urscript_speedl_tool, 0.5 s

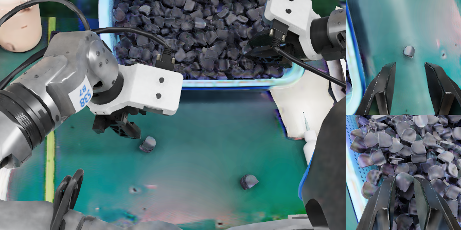R 239 630 359, -63 76 17, 28 2 96, 18. L 69 627 228, 49 87 -10, -17 -2 -99, 32. Camera 718, 17 92 35, 98 -18 0

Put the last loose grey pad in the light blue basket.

speedl(in_tool([-0.003, 0.002, 0.005, 0.00, 0.00, 0.00]), a=5) # right
rq_move(219) # right
speedl(in_tool([0.000, 0.000, 0.000, 0.00, 0.00, 0.00]), a=5) # left
rq_move(150) # left
